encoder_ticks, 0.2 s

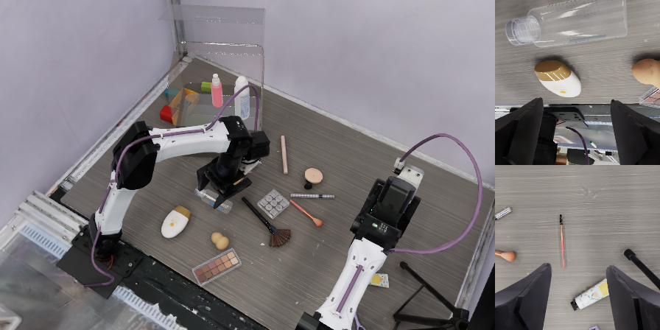R joints -1 76 71 -35 0 0, 372 -309 227, 77 -1 -64, -1 -100 1, 51. L joints -35 118 100 -83 -3 -18, 256 122 96, -14 16 -98, -30 -95 -11, 62. Camera -231 -288 1215, 47 28 -84, 51 -86 0
2031,2914,2858,1648,2049,2046,51,1645,3394,3187,1098,2011,1839,62

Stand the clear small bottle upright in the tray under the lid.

2031,2914,2858,1648,2049,2046,52,1680,3364,3167,1091,2065,1705,61
